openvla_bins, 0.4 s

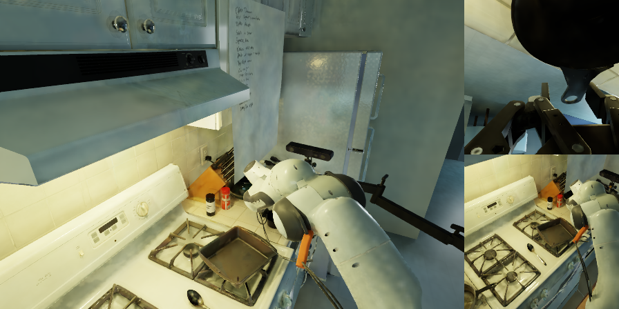R 287 275 1186, 63 67 39, -18 -37 91, 46. Camera 763, 0 -92 -39

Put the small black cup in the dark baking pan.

128 128 128 128 128 128 15
